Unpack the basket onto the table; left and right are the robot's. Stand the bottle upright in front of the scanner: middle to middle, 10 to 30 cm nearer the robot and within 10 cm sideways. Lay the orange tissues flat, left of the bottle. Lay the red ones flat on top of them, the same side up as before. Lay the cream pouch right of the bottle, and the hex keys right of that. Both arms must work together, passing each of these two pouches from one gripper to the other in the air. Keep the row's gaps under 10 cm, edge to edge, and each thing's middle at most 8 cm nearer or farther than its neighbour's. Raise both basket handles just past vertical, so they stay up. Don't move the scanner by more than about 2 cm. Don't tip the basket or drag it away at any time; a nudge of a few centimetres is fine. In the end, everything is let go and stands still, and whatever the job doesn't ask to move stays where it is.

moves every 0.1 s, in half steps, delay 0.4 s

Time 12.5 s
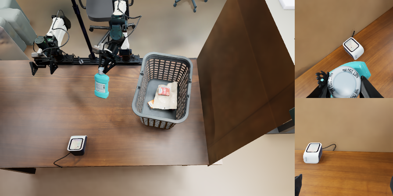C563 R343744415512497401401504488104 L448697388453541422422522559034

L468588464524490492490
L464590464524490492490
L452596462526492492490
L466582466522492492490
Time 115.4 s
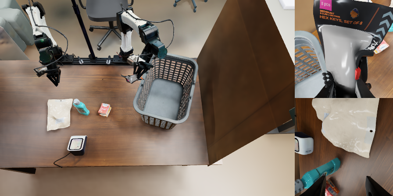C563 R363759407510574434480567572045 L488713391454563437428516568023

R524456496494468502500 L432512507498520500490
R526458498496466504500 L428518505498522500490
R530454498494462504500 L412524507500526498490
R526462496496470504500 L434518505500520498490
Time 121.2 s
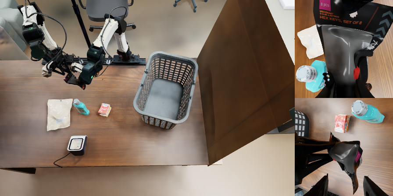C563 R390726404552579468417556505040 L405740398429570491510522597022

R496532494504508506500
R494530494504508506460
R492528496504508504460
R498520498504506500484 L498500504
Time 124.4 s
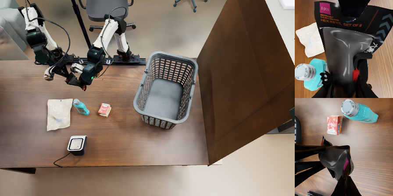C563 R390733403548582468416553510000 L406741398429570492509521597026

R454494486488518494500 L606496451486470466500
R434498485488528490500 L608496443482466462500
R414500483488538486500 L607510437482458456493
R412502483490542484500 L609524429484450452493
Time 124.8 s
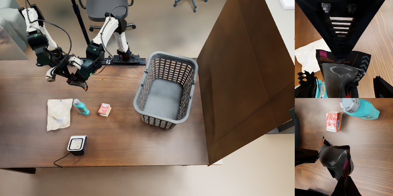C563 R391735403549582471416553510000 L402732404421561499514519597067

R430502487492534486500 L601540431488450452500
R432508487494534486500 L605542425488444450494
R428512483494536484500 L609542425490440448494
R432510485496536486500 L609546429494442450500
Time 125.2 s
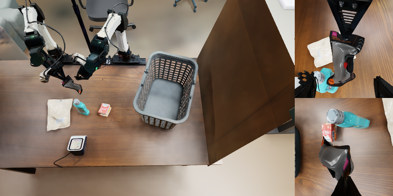C563 R382738401548578461420557517000 L409724401421561489507525597065

R432512485496536486500 L613546427494438450494
R430516481494538486500 L617542425490436450494
R432514483494536486500 L617538429490438452500
R432520483496536486500 L621538433492436452494
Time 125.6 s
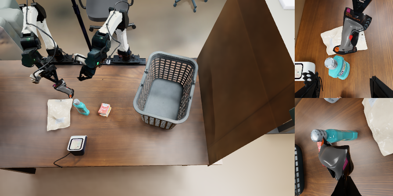C563 R370742398545574450428563528000 L413722397428565475496532595058

R428522479494536486500 L625542431494432452495
R432520481496536486500 L623544433494434452500
R432524483498536486500 L625542435494432452494
R430528479498538486500 L629540437494432452494
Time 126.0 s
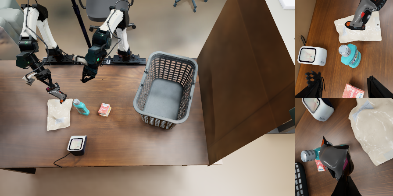C563 R360747395540570442437568538000 L418720392437567461484538591051

R430532479500536486500 L628540441494434454500
R428540479502536486500 L628536441494432454495
R426544479502538486500 L630534443494432452495
R428542481502538486500 L628534447494432454500
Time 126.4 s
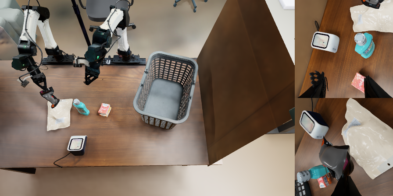C563 R350752391534566433448573546000 L424719386449569448472544585043

R426546481504538484500 L628530447494432454494
R422548479504540484500 L630530447494430454495
R424548481504538486500 L628530449494432454500
R426550483504538486500 L628528447494432454500
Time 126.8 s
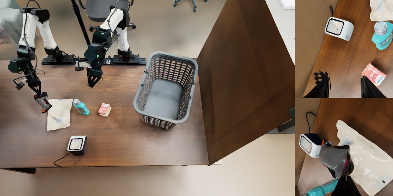C563 R339759387526563427461576552000 L430718381463569437462550577038

R426548483502538486500 L624530451496432454500
R430546485502538488500 L620530453496434456500
R442538490504532490500 L612524459496440458500
R450532494504528492500 L608518465496444460500
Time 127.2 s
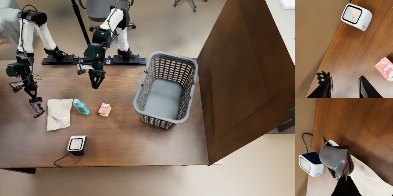C563 R329767383518562423475578557000 L436717376478566428453557567033

R454528494502524496500 L604518467496446460500
R458526496502524498500 L602516469496448462500
R462524498504522498500 L600516471498450462500
R462520498504520498500 L596516475498452464500
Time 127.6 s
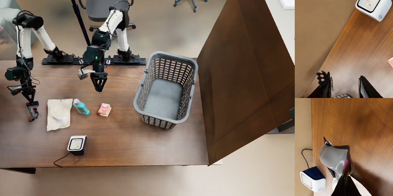C563 R323773380513561422486579559000 L441718372491565425448561559033

R462516498502518500500 L594514475498452464500
R462514496500518500500 L592514479500454464500
R462514496500518500500 L592516479500454464500
R466516500502518500500 L590516481500456466500
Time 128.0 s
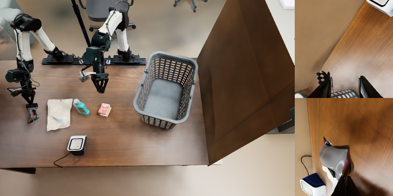C563 R320778379510561421492579560000 L445718370501563422445565553033

R470512502502516500500 L586516483500458466500
R472506502502514500500 L582516485502460468500
R472502502502514502500 L582516487502462468500
R472502502502514502500 L580516487502462468500
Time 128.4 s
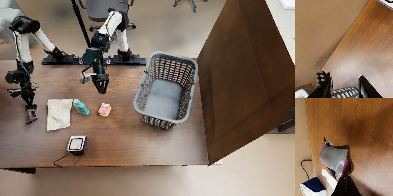C563 R318780378508560421494580560000 L446717368505562422444567549033

R474500502502512502500 L580518489502464468500
R474500502500512502500 L576512491502466470500
R478500500500510502500 L568502497500468474500
R486500500500508502500 L564492501496472476500
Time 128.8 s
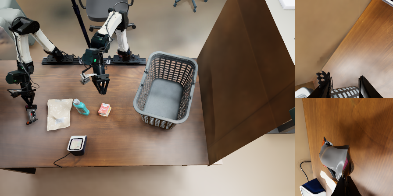C563 R317781378507561421496579561000 L447717367508561421444568547033

R492500500 L558488504496474480500
L550488504496478482500
L540490504496482486500
L530492504498486488500
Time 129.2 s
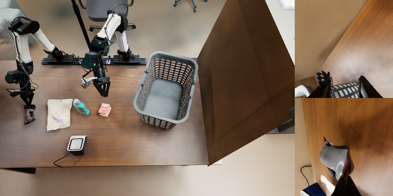C563 R315781379504561421498579561000 L450721366515563423445570546033

L522494504498490492500
L514496502498494494500
L506496500
L502498500
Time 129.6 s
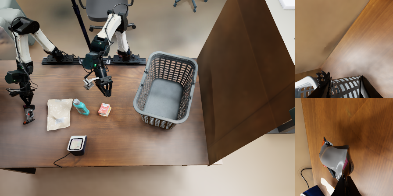C563 R314781379502561421499579561000 L454720366522561424446573542033

hold
hold
hold
R506504500 L516496488494488494500
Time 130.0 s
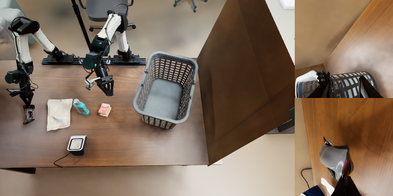C563 R314781379502561421499579561000 L457719366528559424447575539033

R510508502 L534490476488474488500
R518518506 L550488466484462484500
R524528508502502498500 L560490462482456482500
R530534508504504496500 L564484463480452480500
R532538508504504496500 L566480467480452480500
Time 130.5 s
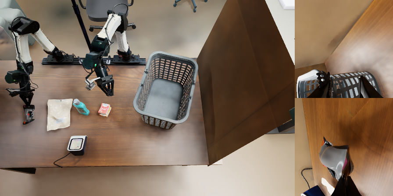C563 R314781379502561420498580561000 L458718365531557424447577536033

R522534506 L566476467478450478500
R514528504 L566478467476450478500
R510520502 L564480471478452478500
R510514500 L564484473480454478500
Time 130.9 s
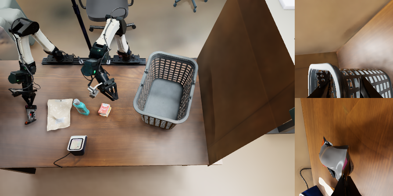C563 R316784379501560420499580560000 L465717359551547428450584519033

R510510500 L556492482482460482500
R510508500 L546502486486464484500
R510506500502498500522 L532518496492476488500
R510504500502498500522 L522530498494484492500
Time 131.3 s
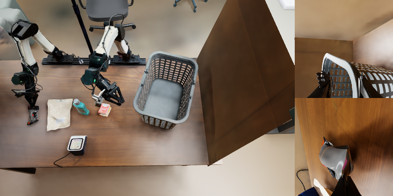C563 R317788380500560420501580560000 L473715353568534435456590500033

R508500506502498500514 L516542506498490494500
R504496512 L512556508506494496500
R502484522 L508548508510498496500
R500470530 L506534506508498498500
